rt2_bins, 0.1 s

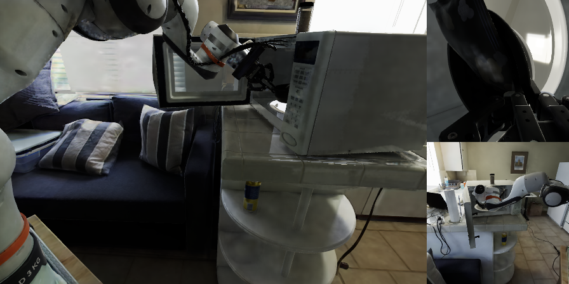R 863 -84 705, 44 -67 -60, -35 49 -80, 12. Camera 22 -376 863, 75 51 -43, 58 -82 3

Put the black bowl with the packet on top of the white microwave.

0 128 128 128 128 128 128 254
